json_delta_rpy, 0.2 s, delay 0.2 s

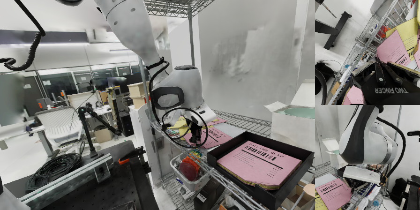R 600 95 29, 21 16 -97, 75 60 26, 2. Camera 308 -266 342, 32 92 -23, 92 -36 -16

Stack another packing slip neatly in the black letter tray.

{"arm": {"position": {"x": 8.9, "y": 4.7, "z": 38.3}, "rotation": {"roll": -0.1, "pitch": 0.1, "yaw": 0.7}, "grip": 0.00}}
